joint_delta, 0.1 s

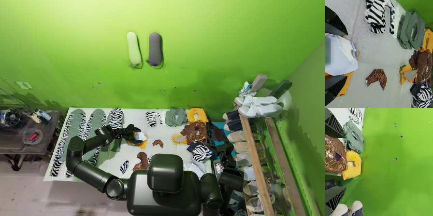R joints 23 -8 -46 -161 -26 62 37, 370 -328 233, 93 26 -26, 27 -96 -1, 94. L joints 79 114 44 -102 58 -4 -28, 429 186 25, 19 -72 -67, -97 -25 -1, 82. Camera -91 15 1328, 52 1 -85, 3 -100 1

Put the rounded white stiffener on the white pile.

L488493500489499508498494
